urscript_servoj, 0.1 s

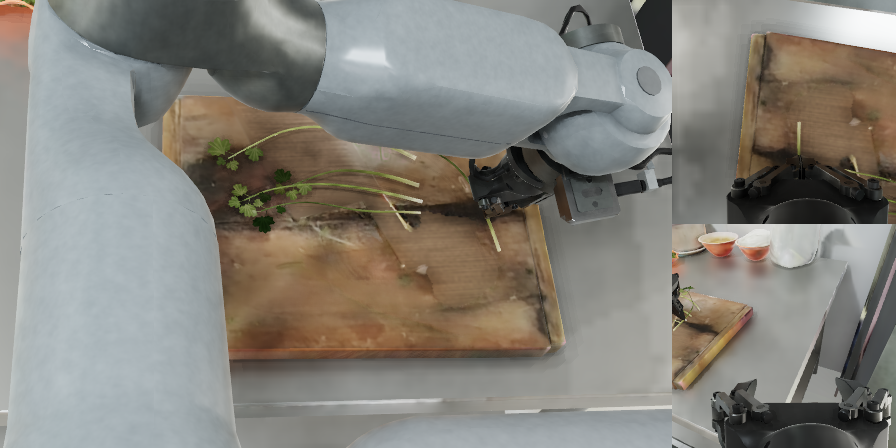R joints 83 -73 -85 116 4 -30 -79, 297 -455 178, 74 30 -60, 38 -92 1, 89. L joints 160 87 -102 -85 19 8 69, 435 -124 83, 19 -5 -98, -17 98 -9, 3. Camera 0 198 874, 46 -18 -87, -8 -98 16
servoj([1.4460, -1.2670, -1.4894, 2.0310, 0.0634, -0.5221, -1.3750]) # right
rq_move(0) # right
servoj([2.7895, 1.5176, -1.7845, -1.4871, 0.3282, 0.1392, 1.1973]) # left
rq_move(248) # left

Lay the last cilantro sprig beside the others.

servoj([2.7709, 1.5043, -1.7691, -1.3826, 0.1853, 0.4088, 1.2016]) # left
rq_move(254) # left
